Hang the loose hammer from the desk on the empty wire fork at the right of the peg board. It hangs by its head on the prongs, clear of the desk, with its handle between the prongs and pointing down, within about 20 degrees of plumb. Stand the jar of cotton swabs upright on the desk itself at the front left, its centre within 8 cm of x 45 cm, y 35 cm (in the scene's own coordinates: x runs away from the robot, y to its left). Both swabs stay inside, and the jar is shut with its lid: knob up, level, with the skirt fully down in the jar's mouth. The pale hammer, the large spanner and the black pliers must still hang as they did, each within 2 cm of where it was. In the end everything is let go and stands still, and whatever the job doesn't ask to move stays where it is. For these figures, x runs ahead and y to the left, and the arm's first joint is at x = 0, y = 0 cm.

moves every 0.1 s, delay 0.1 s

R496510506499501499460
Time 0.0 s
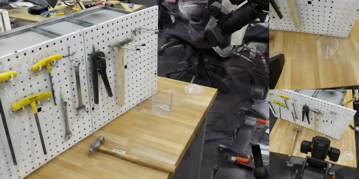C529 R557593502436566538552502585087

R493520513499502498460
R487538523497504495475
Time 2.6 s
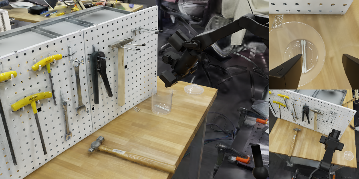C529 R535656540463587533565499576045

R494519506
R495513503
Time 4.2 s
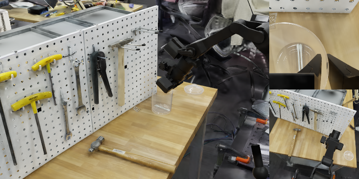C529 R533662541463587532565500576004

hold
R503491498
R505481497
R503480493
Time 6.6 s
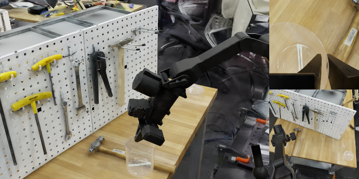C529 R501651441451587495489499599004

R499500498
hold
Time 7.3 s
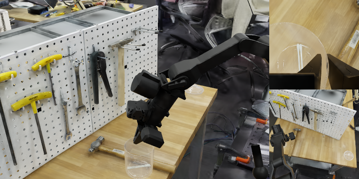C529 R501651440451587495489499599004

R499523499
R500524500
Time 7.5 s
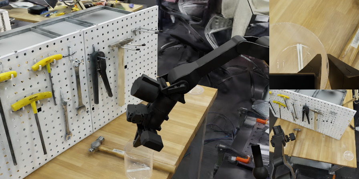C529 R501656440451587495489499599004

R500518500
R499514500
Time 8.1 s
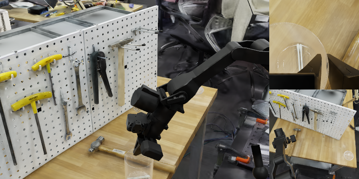C529 R501662440451587495489499599004

hold
R500501500500499500533
R501501499500499500533
R500500500500500500526
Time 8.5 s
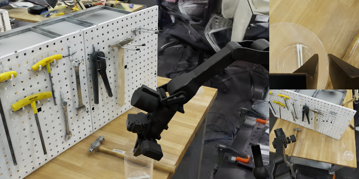C529 R501662440451587495489499599032

hold
hold
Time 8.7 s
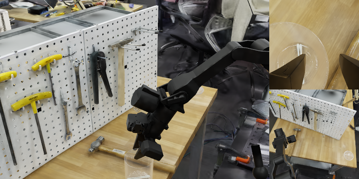C529 R501662440451587495489499599037

hold
hold
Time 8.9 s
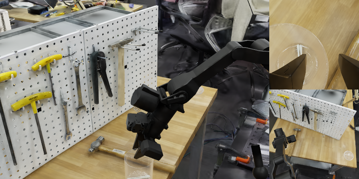C529 R501662440451587495489499599037

hold
R503490500
R506481500
R506475503499501500500
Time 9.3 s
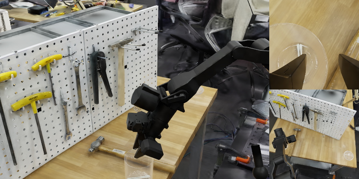C529 R502659440451587495489499599037

R505474506498503500500
R496483514496510501500
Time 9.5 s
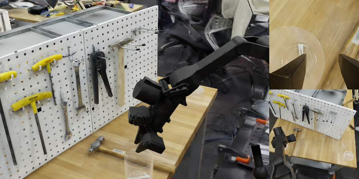C529 R502654442451587496491500600037

R488494523495516502500
R479503534494522502500
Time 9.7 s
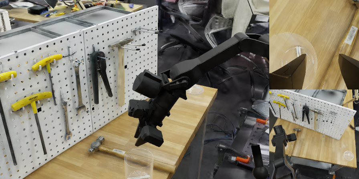C529 R500652445449586497501504600037

R475506540493526502500
R477505536493524503500
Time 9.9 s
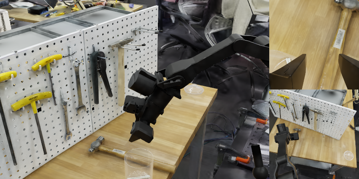C529 R495653453448585503519508598037

R480505531493520503500
R486504521495514502500
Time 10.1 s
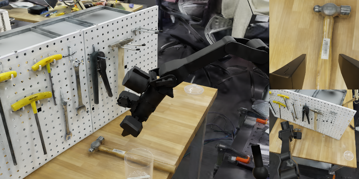C529 R491655460447585507533512594037

R490503515497510502500
R496502507499505501500
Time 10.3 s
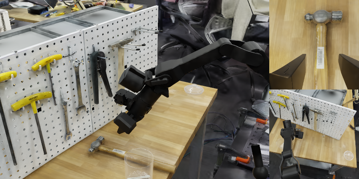C529 R489655462447584509540515590037

R498501502
hold
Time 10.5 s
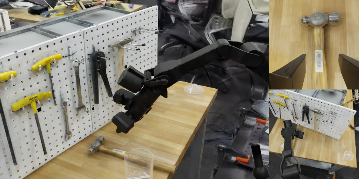C529 R488656463447584510541515590037

hold
hold
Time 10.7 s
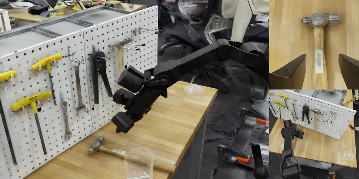C529 R488656463447584510541515590037

hold
R497511499499498497500
R495523498497497494500
R491538499496497491500
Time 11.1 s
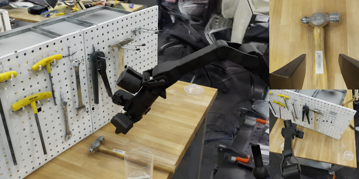C529 R487660463450586508540515590037

R488546498495497490500
R486541499497498494500
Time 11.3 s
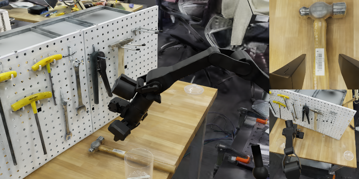C529 R485669462456590504540515591037

R486532500
R489520501
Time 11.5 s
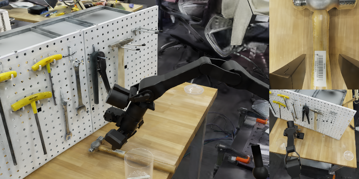C529 R483676462458591503539516591037

R492514501
R496506500
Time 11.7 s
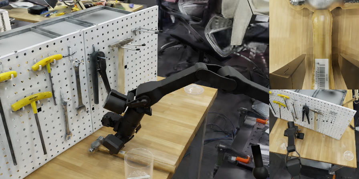C529 R481679462458591503539516591037

R499501499
hold
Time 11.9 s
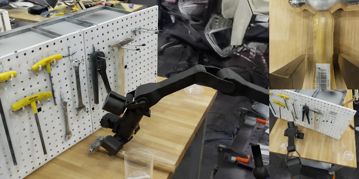C529 R481680462457590503539516591037

hold
hold
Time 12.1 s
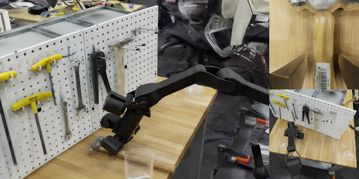C529 R481680462457590503539516591037

hold
R500500499500499499464
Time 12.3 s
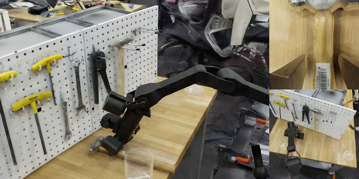C529 R481680462457590503539516591037

R500500501500500499464
R499500500500500500479
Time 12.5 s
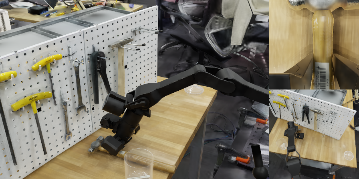C529 R481680462458591503539515591019

R499499500500500501482
R500500501500500500482
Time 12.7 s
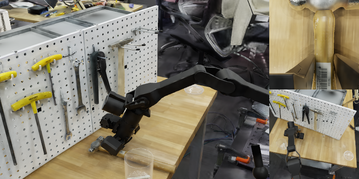C529 R481680462458591503539515591019

R500500500500500500482
R505489498
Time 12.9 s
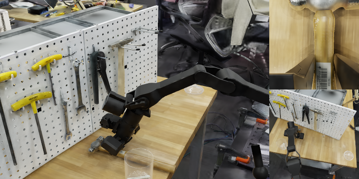C529 R481680462458591503539515591019

R510479497
R516459494500499500490
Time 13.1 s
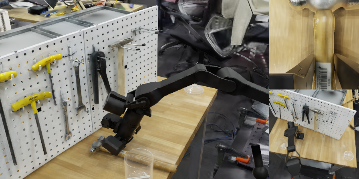C529 R484678462460591503539515591019

R519443491
R524435491500498501490
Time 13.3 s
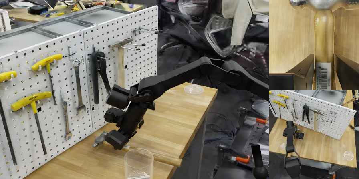C529 R487667460459591502538515591019

R526434490
R527434492501498502490
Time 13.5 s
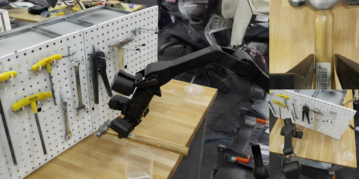C529 R492654459459591502537515592019

R527433494501498503490
R531436502504498510490
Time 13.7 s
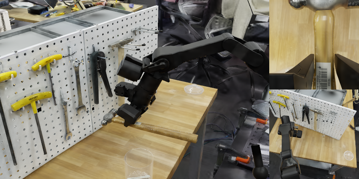C529 R497640457457590501536515592019

R535438511506499516490
R539445521510500524490
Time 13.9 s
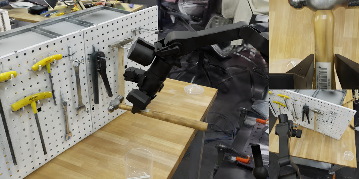C529 R503628459449586504533515593019

R540448528513501529490
R539455537516505532490
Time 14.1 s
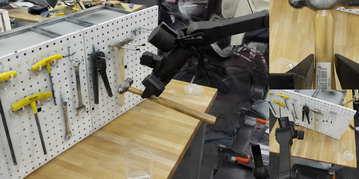C529 R511618464433574510530514594019

R535459543517508533490
R529467547518511533490
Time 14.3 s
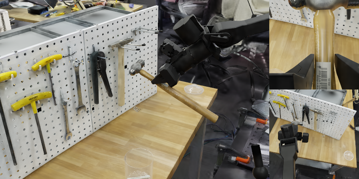C529 R518610473419555521532511594019

R524473550519512532490
R519478553519515530490
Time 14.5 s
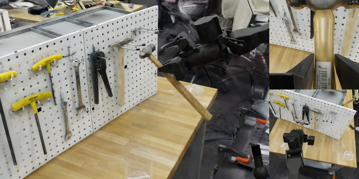C529 R522605483412532534538507592019

R517481553519516529490
R512485546517515524490
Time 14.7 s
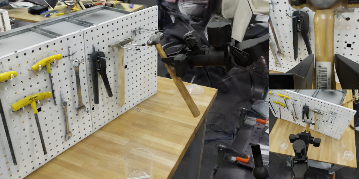C529 R525601494412510546547504588019

R509490539514513520490
R506492528510510514490
